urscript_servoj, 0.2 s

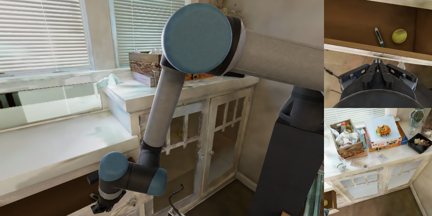R joints -137 -12 86 -179 -105 44, 447 513 53, 36 -2 -93, -6 -100 0, 1. Camera -3 688 637, 64 -67 -38, -72 -70 0
servoj([-2.3893, -0.2092, 1.5073, -3.1294, -1.8351, 0.7726])
rq_move(252)

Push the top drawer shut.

servoj([-2.4047, -0.1946, 1.4871, -3.1496, -1.8530, 0.7505])
rq_move(255)
